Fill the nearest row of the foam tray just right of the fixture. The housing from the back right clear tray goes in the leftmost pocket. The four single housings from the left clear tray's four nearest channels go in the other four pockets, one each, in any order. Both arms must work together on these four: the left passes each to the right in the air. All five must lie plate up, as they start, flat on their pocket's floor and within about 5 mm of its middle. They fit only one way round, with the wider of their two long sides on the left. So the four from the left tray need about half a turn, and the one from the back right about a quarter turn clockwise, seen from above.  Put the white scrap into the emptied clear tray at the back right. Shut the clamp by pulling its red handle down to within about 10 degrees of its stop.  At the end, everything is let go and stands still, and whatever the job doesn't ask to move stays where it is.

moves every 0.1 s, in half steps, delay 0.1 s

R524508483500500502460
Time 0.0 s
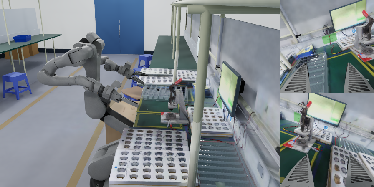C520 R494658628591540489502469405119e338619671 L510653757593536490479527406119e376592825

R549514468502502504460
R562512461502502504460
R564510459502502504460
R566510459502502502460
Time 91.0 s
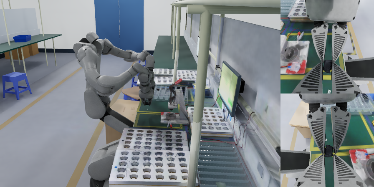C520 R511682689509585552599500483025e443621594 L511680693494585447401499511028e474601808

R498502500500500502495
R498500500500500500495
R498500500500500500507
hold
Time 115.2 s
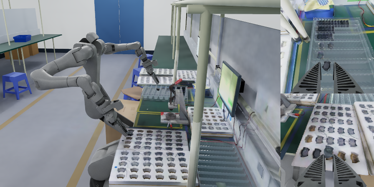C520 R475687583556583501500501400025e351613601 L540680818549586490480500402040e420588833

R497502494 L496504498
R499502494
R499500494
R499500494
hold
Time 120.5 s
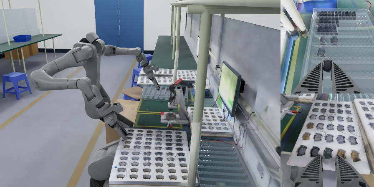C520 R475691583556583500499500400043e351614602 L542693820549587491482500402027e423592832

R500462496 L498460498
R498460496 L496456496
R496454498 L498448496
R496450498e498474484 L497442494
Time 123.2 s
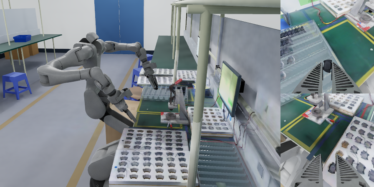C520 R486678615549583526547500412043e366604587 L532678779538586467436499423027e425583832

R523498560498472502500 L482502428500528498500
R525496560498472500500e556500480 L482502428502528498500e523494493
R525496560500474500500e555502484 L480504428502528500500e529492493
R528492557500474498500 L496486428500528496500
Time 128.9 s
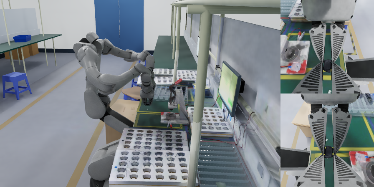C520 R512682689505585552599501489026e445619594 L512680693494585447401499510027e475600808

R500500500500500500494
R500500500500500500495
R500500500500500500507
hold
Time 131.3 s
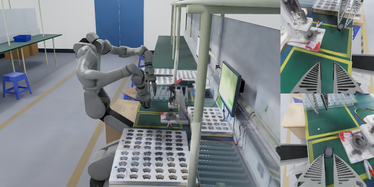C520 R510679665520585550593500464025e424609581 L521675718509585449401501484039e459593822

R486506425498524502500e435450477 L514510571500476504500
R488510449498514502500e458474488 L503514546502484504500
R475524452501514506500 L503512544500484504500
R483508441502520502500 L510504557498478502500
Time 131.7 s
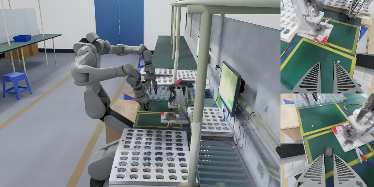C520 R510677654527584547588498452025e415602577 L524675728516585450405500470039e451589825

R466530425501524508500 L514512573500476502500
R458538446501518510500e443536510 L501516546502486504500e473506507
R457538438503522510500e440566521 L503514546500486504500e475518507
R454540433503526512500 L504516554499478506500
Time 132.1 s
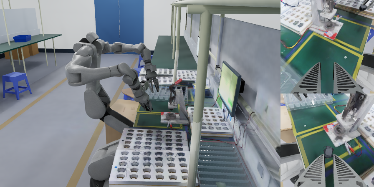C520 R511675642535583543582495443025e406604578 L529674740524585453410502457039e445586828

R467524435505524508500 L503522568499474508500
R478516462503514506500e470540517 L497518545501486506500
R479516460503516506500e472536517 L497522545501486506500e478530504
R490500445502520500500 L512506555498480502500e472542505
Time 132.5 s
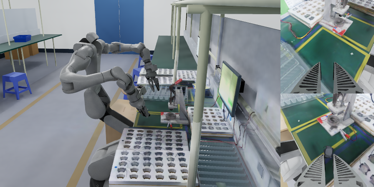C520 R506678630537584539573499432025e396614582 L532675751529586457416501445039e439586829

R481506434502524502500 L507516564498474504500
R480512464502516504500 L496520539499484506500
R476510464500516502500 L501516542498484504500
R472504447500520500500 L512506557498478502500
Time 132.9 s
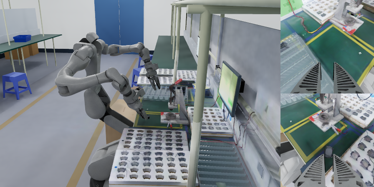C520 R504678620543584534564499423025e390618585 L535675762534586462425501434039e435592830

R463512440502524502500 L514512569500476504500
R472514467502516504500 L507510542500484504500
R470512467500516502500 L511506543498484502500
R466506451500520500500 L518502556498478500500
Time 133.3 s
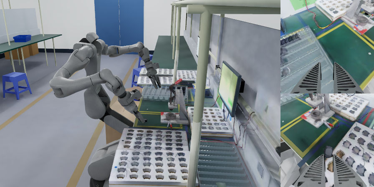C520 R499678610547584529553499415025e382621588 L538676773538586467434500425039e432594831

R455512443502524502500e446502522 L518508568500474502500e488498503
R470510465500516502500e465494510 L507508542498484502500e492486503
R466512469500516502500 L509504545498486502500
R463506454502522502500 L514504555498480502500
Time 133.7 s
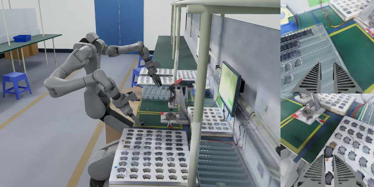C520 R494679600551583522541499409025e374622592 L542677784543586473446500416039e430595831

R458510444502526502500 L519502566500476500500
R472508467502516500500 L514498537498484500500
R472508467502516500500e469494513 L514500537498484500500e500484502
R466504449500520500500e466492516 L518500554498478500500e502478502
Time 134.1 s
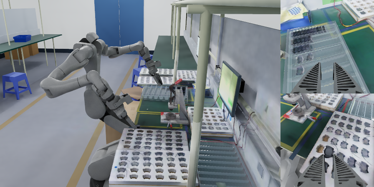C520 R487680591554583515528500404025e368624596 L545677795545587479458500409039e430596831

R458510444500524502500 L522502572500476500500
R472508469502516502500 L513502541498486500500
R475510473502512500500 L512502537498486500500
R474512463502514500500e471488511 L513504547498484500500e506480501
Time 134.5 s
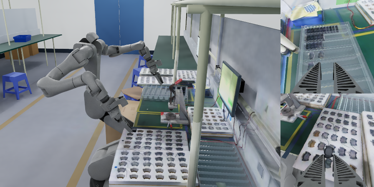C520 R481681582555583508515500401025e363624599 L549677807548587486470501405039e430594831

R473514459500514500500e471484509 L515502547498486500500e506470501
R477512470500510500500 L513502541500488500500
R484512482 L507506527498492500500
R488514483 L506504521
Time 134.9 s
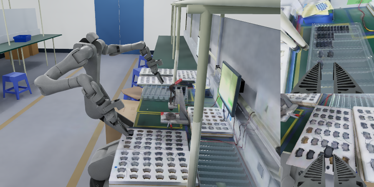C520 R477683575556583504507500400025e358622601 L551678816549587490479501402039e431591831

R490514485500502500500 L506504521e504480500
R491512491e487482495 L502506520e504482500
R493510493e489480493 L499508512
R493508493 L501506512500498500500
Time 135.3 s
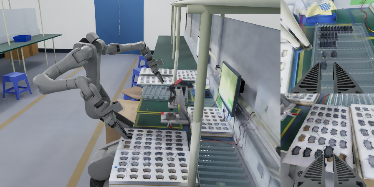C520 R475685573556583503506500400025e356620602 L552679820549587490480500402039e432589831

R497506494 L503504510
R497506494 L503502510
R497508494500502500500 L505500510
R496508496 L505502510
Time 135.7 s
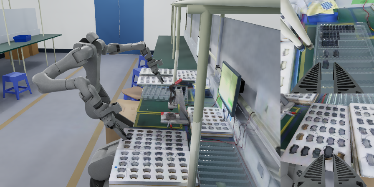C520 R474686571556583503506500400025e355618602 L552680822549587491481500402039e432588831

R498506498e495488494 L501504506
Re497486494
hold
hold
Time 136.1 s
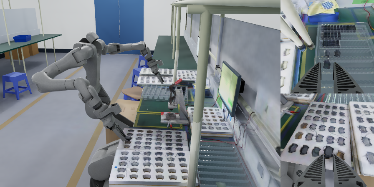C520 R473687571556583503505500400025e354617602 L552680823549587491481500402039e432588831

hold
hold
hold
hold
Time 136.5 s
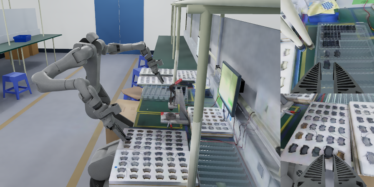C520 R473687571556583503505500400025e354617602 L552680823549587491481500402039e432588831

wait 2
R500506500 L506522501500498500500
R498512500500498500500 L512546501
R496516500 L516540498
R496514500 L516526500
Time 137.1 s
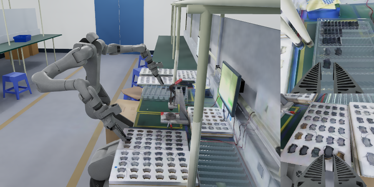C520 R474688570556583503506500400025e354617602 L553687823548587491481500402039e433590831

R496512502 L510520501
R496512502 L506518499e504526498
R498512502 L504518500e504528498
R496512500 L499524492
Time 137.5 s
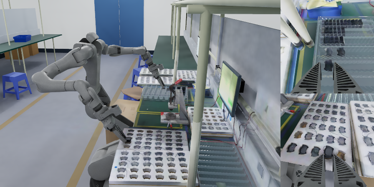C520 R474690571556583504506500400025e353617602 L555691824550586492482501402039e434593830

R498508498 L499514494
R498506498 L504502496
R498506500
R498504500
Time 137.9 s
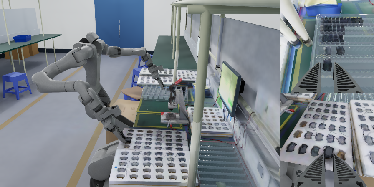C520 R473690571556583504506500400025e353617602 L554694823549587491482500402039e435595830

R498504500500500502520 L500500500500500502495
R498504500500500502520 L500500500500500502495
R498504500500500502511 L500496500500500500494
R496504500 L498500500500500500494
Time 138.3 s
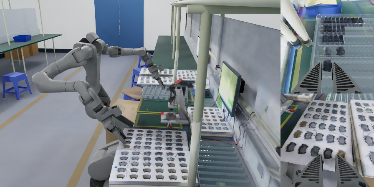C520 R474691570556583504506500400043e354617602 L555693823549587491482500402033e435595830

L496504498500500500494
L500502498500500500494
L500502498500500500494
L500500498500500500495
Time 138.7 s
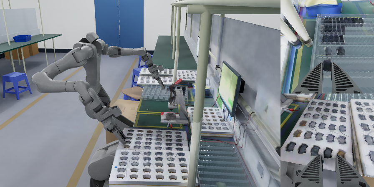C520 R473691570556583503506500400043e354617602 L555694823549587491482500402026e435595830

L500500498498500500495
R500488500 L500486498498500500507
R500474500 L500472500
R500460502 L500458500
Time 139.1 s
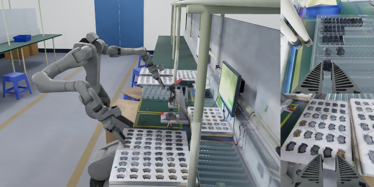C520 R473690570555583503506500400043e354617601 L555692823549587491482500402026e435594830

R499458506 L498454498
R497456506 L498446498
R495452507 L498440498
R497472506 L498462498
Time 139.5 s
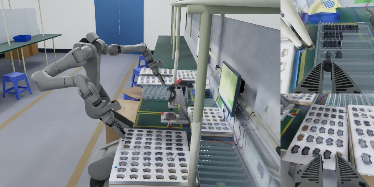C520 R473681570555583503506500400043e354615600 L555682823549587491482500402026e434590830

R499492506 L500486496
R500498504 L502496496
R500498504 L502496498
R500498504 L502496498
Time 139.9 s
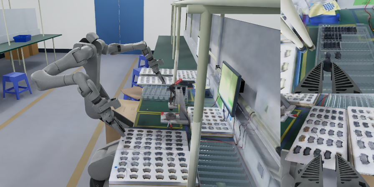C520 R472679570555583503506500400043e354615599 L554679823549587491482500402026e434589830

R500498504 L502496498
R500496502 L502496498
hold
hold
hold
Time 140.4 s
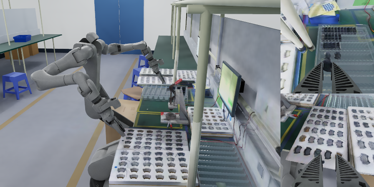C520 R472679570555583503506500400043e354614599 L555679823549587491482500402026e434589831

hold
R511500527500488500500 L491500471500510500500
R520498552500478500500 L480500442500520500500
R523500560498474500500 L473508435502526502500
R514502539498484500500 L479512460502516502500
R516502538498484500500 L483508460502516500500
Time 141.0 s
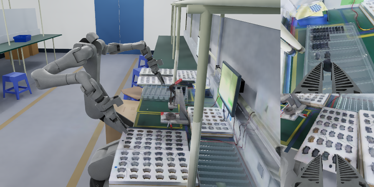C520 R475678580554583511519501402043e355612597 L551678812547586484470499405026e432587831

R522500552498478500500 L480506444502522500500
R525500562498474500500 L472508433502526500500
R516500538498482500500 L483506460502516500500
R516500538500482500500 L481510458502516500500
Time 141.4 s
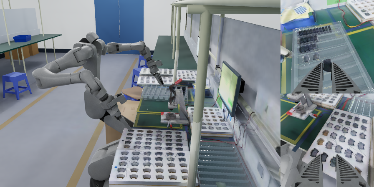C520 R479678590552583518532500405043e358610594 L548678801545586477457499410026e431587831

R520502552500478500500 L480506442502522500500e496510500
R525502560498476500500 L474506430500526500500e498510500
R516500538498484500500 L485500453500516498500
R518498538498482500500 L487502455500516498500
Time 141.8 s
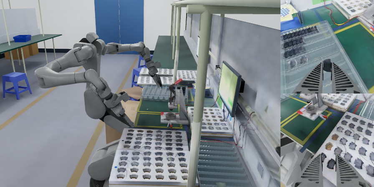C520 R482678600549584525545501411043e362608591 L543678790541586471445499417026e431587831

R524498552498478498500 L480506442500522500500
R527498559498474498500e538500482 L477504434502526500500
R518498538498482500500 L485504459502516498500e504512500
R522494538498484498500 L485504457502516498500e504518500
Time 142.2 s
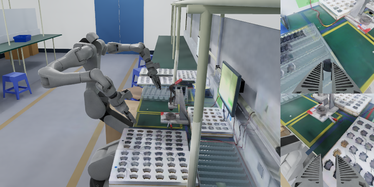C520 R486678610544584531557500418043e367607587 L539678779537586465434499425026e432586831

R524498550498478498500 L481502438500522500500
R527498559500474498500 L482496432500526498500
R522498536498484500500 L493490456500516496500e508514499
R522496536498484500500 L489496455500516498500e510524499
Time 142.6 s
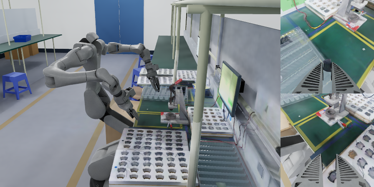C520 R490677620540584537568500427043e375606584 L535679768532586460424498435026e434586830

R522500550500478500500 L483498437500522498500
R527498561500474498500 L486490429500526496500
R521496540500484498500e541504491 L497490456502516496500
R521494540498484498500e546504493 L499488456501516494500e516528496
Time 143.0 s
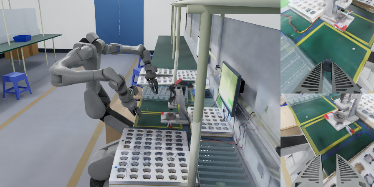C520 R493678630534584542578501437043e384603580 L531680756525586456415497447026e437588830

R529492547498478498500 L485494439500522496500e521538494
R530492555498474498500 L480492424498526498500
R522494538498484498500 L495490452500516496500
R522494538498484498500 L503484453499516494500
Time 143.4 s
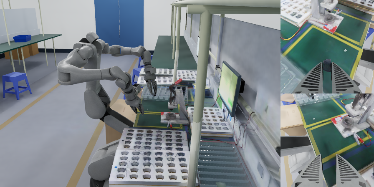C520 R496677639527584546586501448043e394601579 L526680745519586453409498459026e442593828

R526498549500478500500e566492493 L487496439500522496500e531530487
R530496557498474498500e578514493 L490486427497526494500e536534484
R549470539499480490500e564526497 L492492449498516498500
R560462548497476488500e581540501 L495488450500516496500
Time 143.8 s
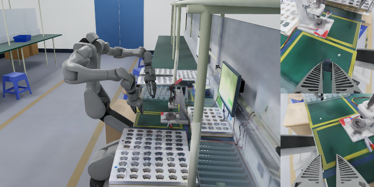C520 R495681648518585550591505458043e403601578 L523680734513586450404498472026e447597826

R565462559497472488500e597570518 L487494439500522496500
R569460575499468490500e612584530 L484492427498526496500
R564458569499474490500e600568529 L497488450498516496500
R565456575499472488500e604554535 L497488450500516496500
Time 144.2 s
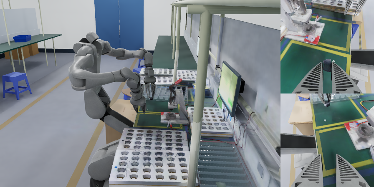C520 R499682655511585551595505471043e413610580 L519680723506585448401498486026e454600822

R562458572501474490500 L485498439500522496500
R549472563501476494500 L486490427498526496500
R536480538501486494500 L495490450498516496500e536492480
R531484541501488494500e547488511 L501490452500512496500e536490480
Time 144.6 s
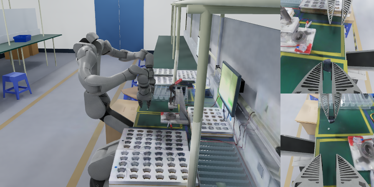C520 R507677669505585553599502488043e430618587 L515680712498585447400498500026e462602818

R519498546498486498500e552484512 L497496450500514496500
R535484542499488494500 L498494448500512496500
R530486531500492496500 L498496460500510498500
R515496527 L498498466
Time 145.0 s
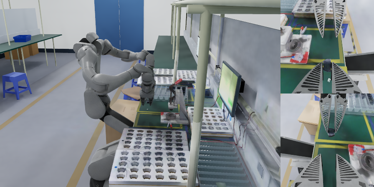C520 R509677677501585553600502496043e439617590 L513679702494585448400499508026e468602813

R511498525e522480500 L503500472e519490488
R508502519e517476494 L501502476e517486490
R521490508 L508496483
R511498509 L502500486
